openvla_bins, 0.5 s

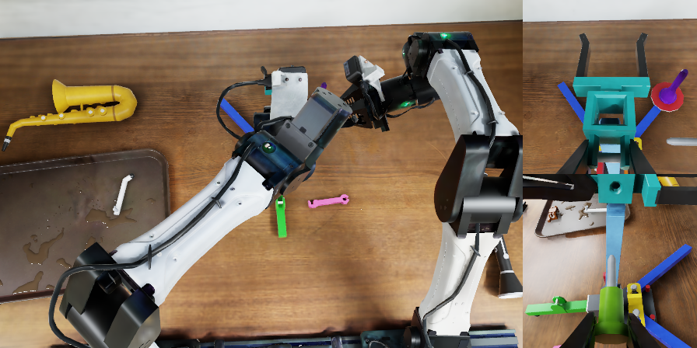R 135 -111 796, -91 24 34, -3 -86 51, 20. L 35 -106 745, -6 -50 87, 100 -6 4, 22. Camera 890, 0 -36 -93

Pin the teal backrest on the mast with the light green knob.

126 130 131 129 128 127 19 128 130 130 129 128 128 29
